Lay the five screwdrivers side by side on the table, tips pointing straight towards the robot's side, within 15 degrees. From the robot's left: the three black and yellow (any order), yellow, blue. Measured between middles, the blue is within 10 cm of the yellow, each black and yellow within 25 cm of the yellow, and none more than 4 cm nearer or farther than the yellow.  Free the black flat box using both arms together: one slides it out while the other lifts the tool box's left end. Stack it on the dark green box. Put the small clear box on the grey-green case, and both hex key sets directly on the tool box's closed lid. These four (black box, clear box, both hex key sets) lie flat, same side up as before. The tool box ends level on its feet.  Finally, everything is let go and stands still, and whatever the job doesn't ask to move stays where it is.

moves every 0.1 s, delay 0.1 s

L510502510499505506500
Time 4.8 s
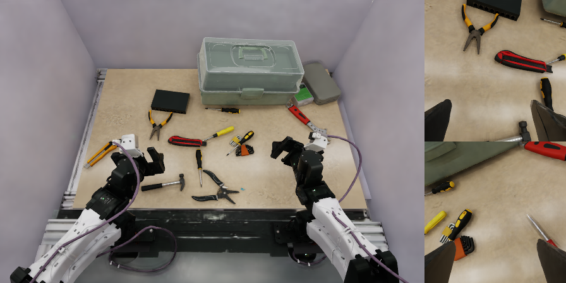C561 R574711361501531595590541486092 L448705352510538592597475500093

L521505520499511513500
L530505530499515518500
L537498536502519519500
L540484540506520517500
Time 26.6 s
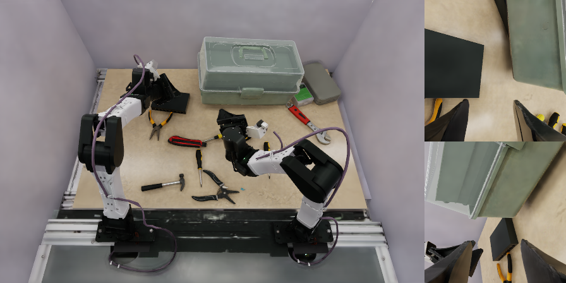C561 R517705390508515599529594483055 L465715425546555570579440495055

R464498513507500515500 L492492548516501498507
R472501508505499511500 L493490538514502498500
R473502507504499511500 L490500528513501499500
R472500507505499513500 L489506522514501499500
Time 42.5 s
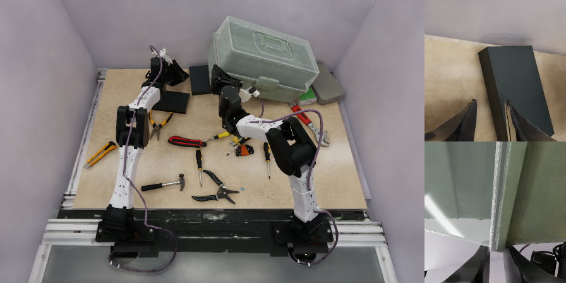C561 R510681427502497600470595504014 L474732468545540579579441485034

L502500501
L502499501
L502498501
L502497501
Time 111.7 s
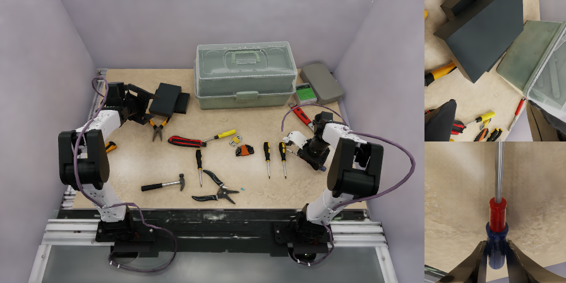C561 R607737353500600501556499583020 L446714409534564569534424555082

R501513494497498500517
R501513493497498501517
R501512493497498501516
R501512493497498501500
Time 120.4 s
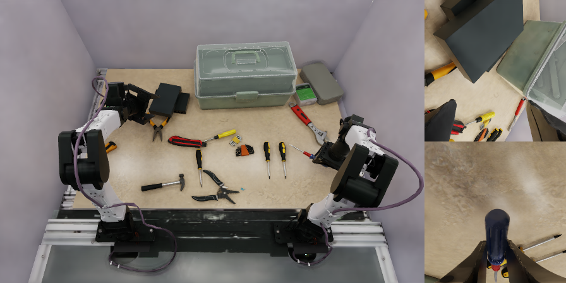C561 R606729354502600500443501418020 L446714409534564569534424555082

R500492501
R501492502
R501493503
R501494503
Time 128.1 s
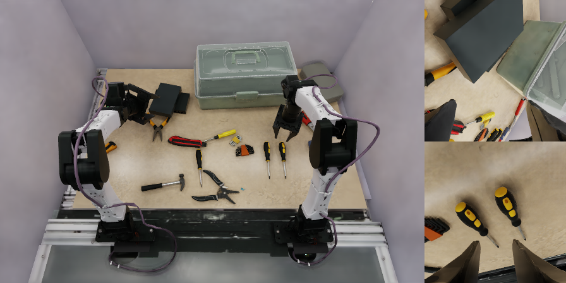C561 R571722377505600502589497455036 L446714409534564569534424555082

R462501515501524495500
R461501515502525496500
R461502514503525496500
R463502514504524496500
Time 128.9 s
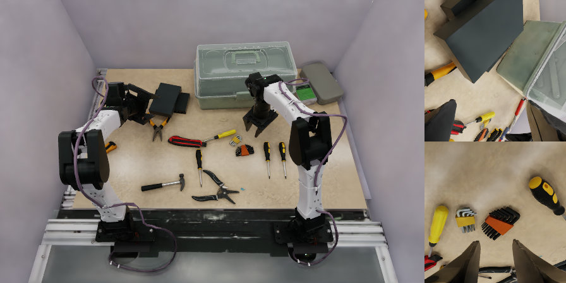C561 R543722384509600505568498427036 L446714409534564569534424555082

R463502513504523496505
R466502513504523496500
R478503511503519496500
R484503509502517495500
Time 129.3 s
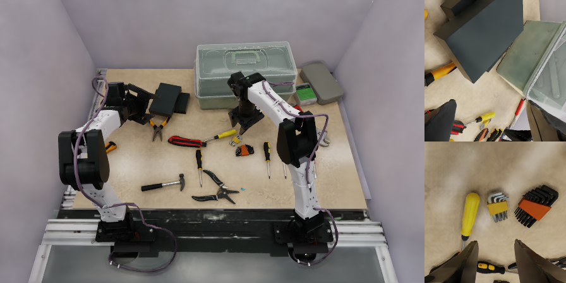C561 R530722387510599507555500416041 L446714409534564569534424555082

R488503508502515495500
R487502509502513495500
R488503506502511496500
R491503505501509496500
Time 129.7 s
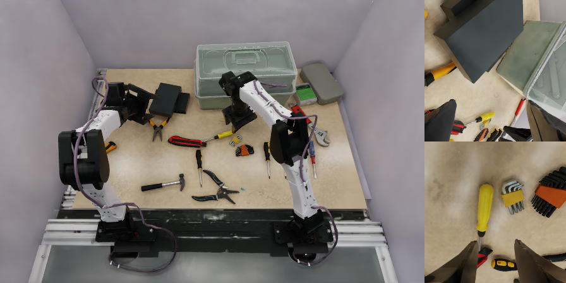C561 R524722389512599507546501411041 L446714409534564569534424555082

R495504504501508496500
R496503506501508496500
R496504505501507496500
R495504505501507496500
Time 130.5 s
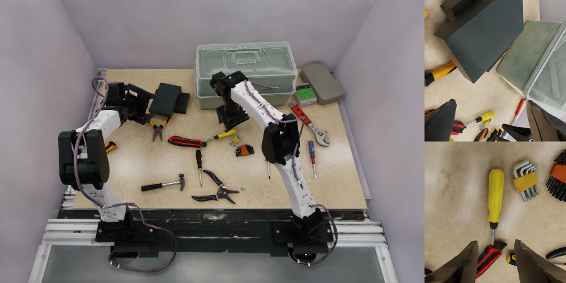C561 R519723390513599507538502407041 L446714409534564569534424555082

R505503504501502496500
R504503504501502496500
R504503504501502497500
R504503503500502497500
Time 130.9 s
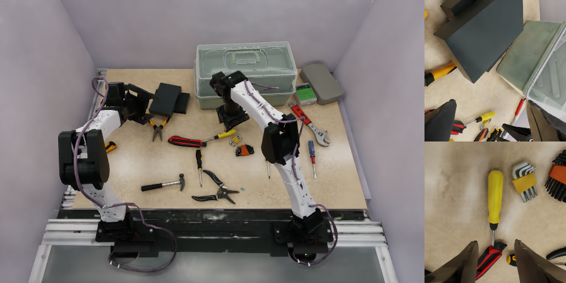C561 R519723390515599508537502407041 L446714409534564569534424555082

R503503501
R502502501
hold
hold
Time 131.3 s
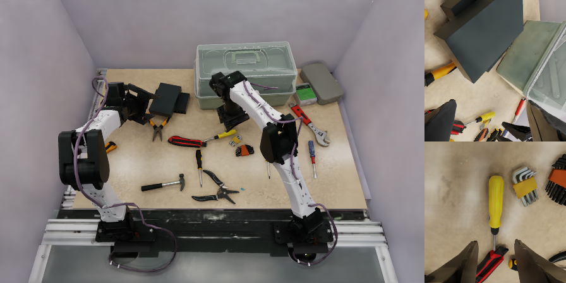C561 R520724390517598507536500407041 L446714409534564569534424555082

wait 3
R501513501
R502527502501501501500
R502538502501502501500
R501538505502502502500
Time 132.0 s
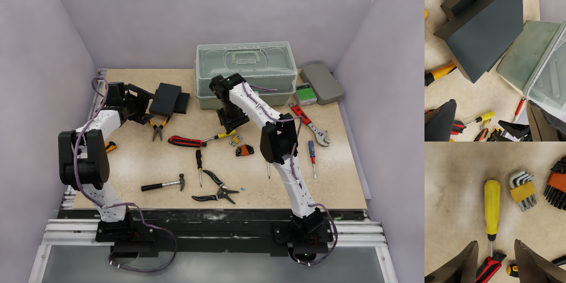C561 R522732388520598503536495407041 L446714409534564569534424555082

R496525511505502504500
R495520512506501504500
R496518509505501503500
R498518506503501502500
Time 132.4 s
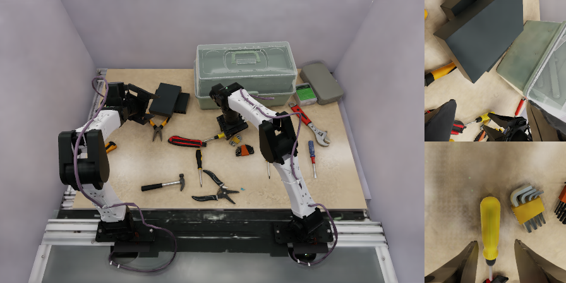C561 R521739389519598505535498406041 L446714409534564569534424555082

R499512505503501502500
R499508505502501502500
R501507503
R501505502
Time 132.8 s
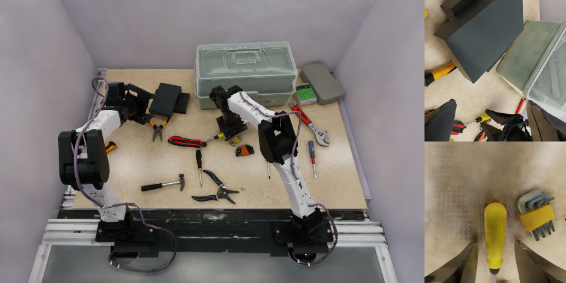C561 R520741390518598506535500406041 L446714409534564569534424555082

R501504502501501501460
R501502501501501501460
R501501501500501501472
R502500500500501500482
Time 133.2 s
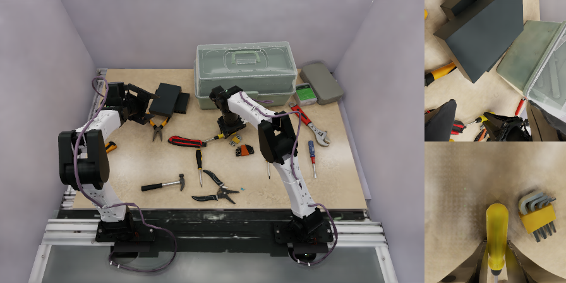C561 R520741390517598507535500406018 L446714409534564569534424555082

R502500500500501500482
R502500500500501500482
R502499500
hold
R502485500
R502471500
R501458501
R500446501
R501455500
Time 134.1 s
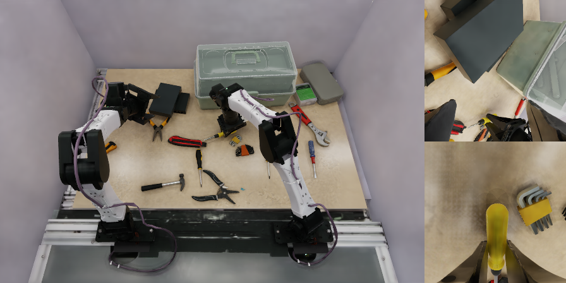C561 R520734392517598508534502406018 L446714409534564569534424555082

R504471495
R505485492
R504488494
R503488497
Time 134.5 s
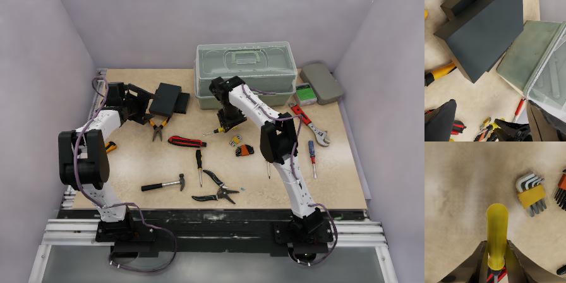C561 R520730391517598507534500406018 L446714409534564569534424555082

R502488498
R501488500
R500489501
R499490502
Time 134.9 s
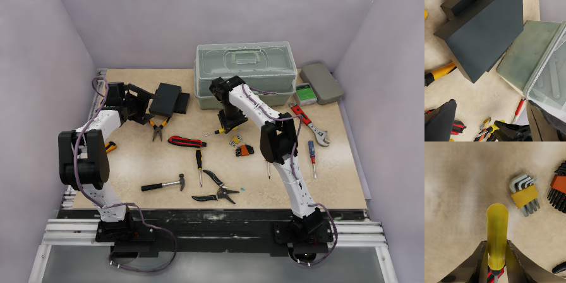C561 R521729390518598505534499406018 L446714409534564569534424555082

R499493501
R499493501
R499494502
R499495502
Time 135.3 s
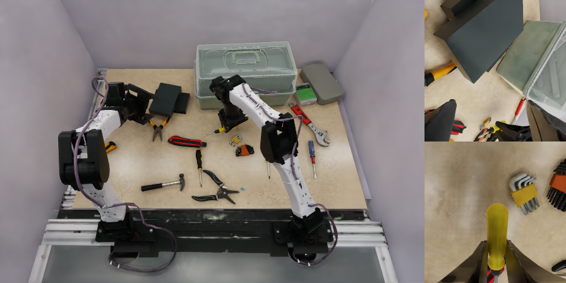C561 R521728390518598506534500406018 L446714409534564569534424555082

R499497501
hold
hold
hold
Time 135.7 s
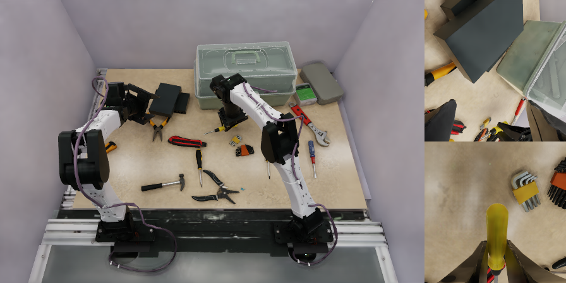C561 R520727391517598507534501406018 L446714409534564569534424555082

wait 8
R514497496499493501490
R527493491498487502490
R534491489498484502490
R537490492500481504490
R535495493501478505490
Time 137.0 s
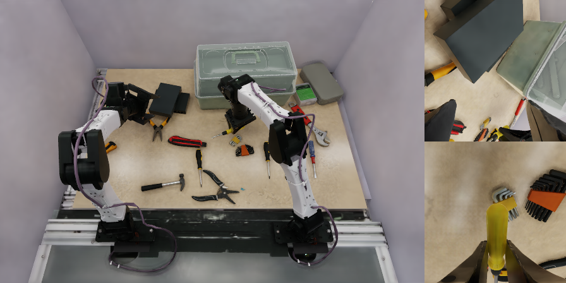C561 R531723387517598505542497409018 L446714409534564569534424555082

R531504491500477504490
R532507490499476504490
R533507491500475504490
R531507492500477504490
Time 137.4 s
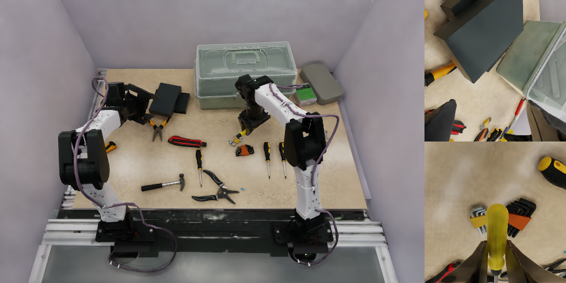C561 R544723383514599506558497419018 L446714409534564569534424555082

R533505491500476505490
R534504492501475505490
R532506491500476504490
R534506490501475503490
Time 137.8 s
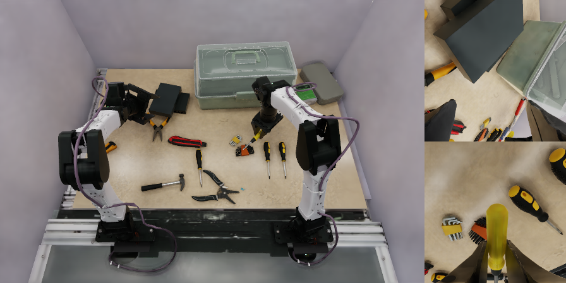C561 R556723378510599507572497431018 L446714409534564569534424555082

R534506491502475503490
R531507491502476503490
R534506491503475502490
R535506492503474502490
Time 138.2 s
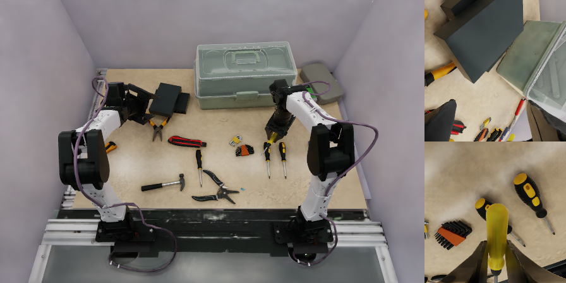C561 R568722375508599509584499446018 L446714409534564569534424555082

R533508492503475502490
R535508492503475502490
R536509492503474502490
R531509493503475502490
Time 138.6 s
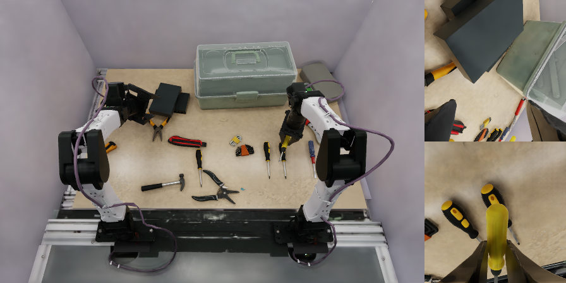C561 R581722370505599512593499463018 L446714409534564569534424555082

R528519495504474501490
R523527497504474501490
R518531498504476501490
R512531502504480501490
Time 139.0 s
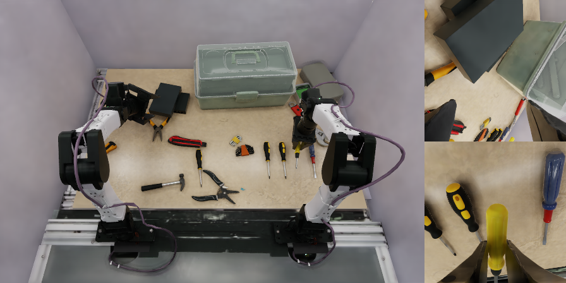C561 R590727366503599512598499482018 L446714409534564569534424555082

R507528507505484501490
R503526508505487501490
R501525508504489502490
R500522506503492502490
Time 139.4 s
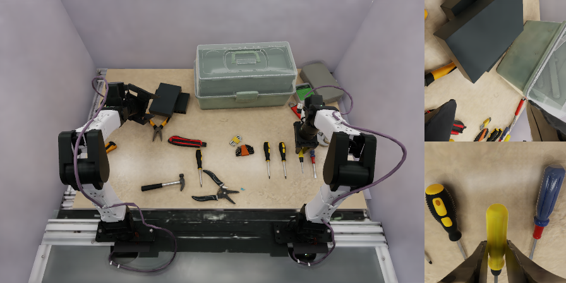C561 R593731366503599516600498494018 L446714409534564569534424555082

R499522505502494502490
R497523504501496503490
R496524502500497503490
R496526501499498503490
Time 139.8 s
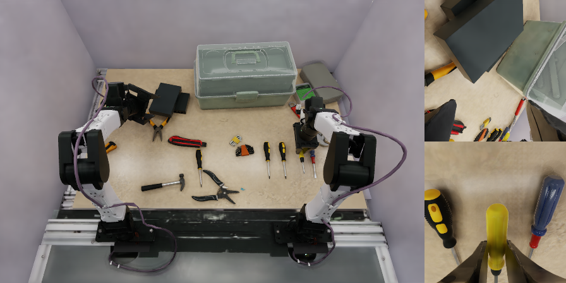C561 R594733367503598519600498498018 L446714409534564569534424555082

R496526501499499503490
R496524500499499503490
R496520500499499503490
R496517500499499503517
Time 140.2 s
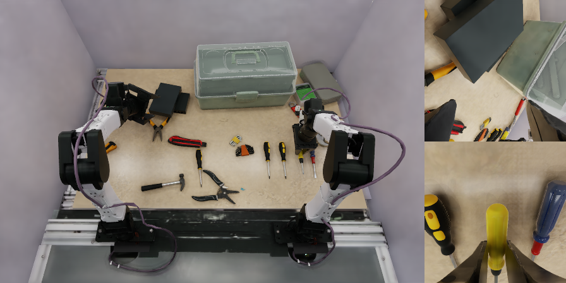C561 R594735367503598519600498498018 L446714409534564569534424555082

R496517500499499503517
R496517500498499503516
R496515499498499503500
R497510499
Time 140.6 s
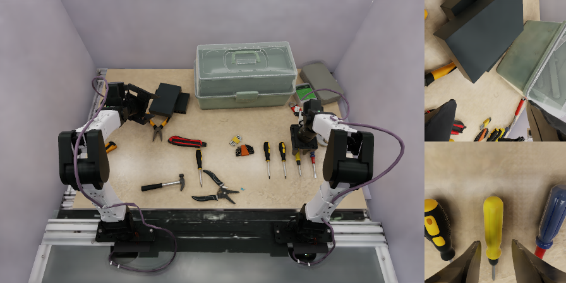C561 R593739368501598517600499498034 L446714409534564569534424555082

R499504500
R500500501
hold
hold
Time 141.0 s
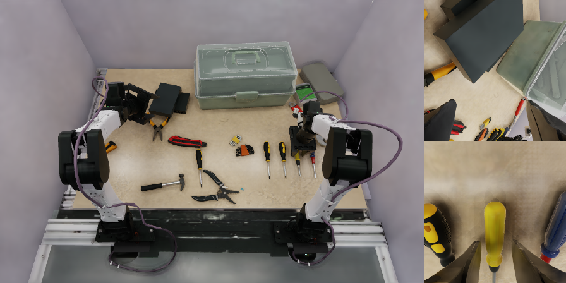C561 R593740368500598518600501498034 L446714409534564569534424555082

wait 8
R499482499
R497466498
R492456499499493505500
R487449505501487510500
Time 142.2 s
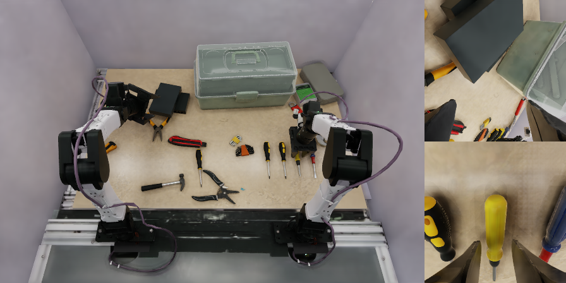C561 R593736366499599514600501499034 L446714409534564569534424555082

R480453506501482515500
R476461501499480518500
R469471497498479520500
R464478497499478521500
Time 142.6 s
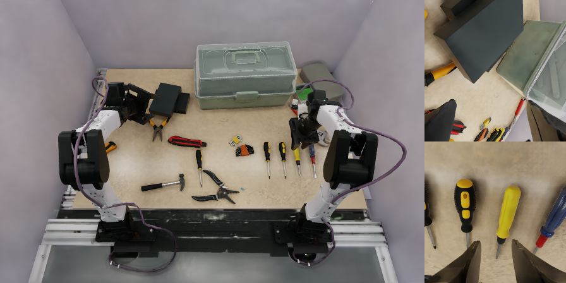C561 R588725369483597514598515515034 L446714409534564569534424555082

R459486498499478522500
R455492500499478523500
R452495502500478523500
R450495503501478524500
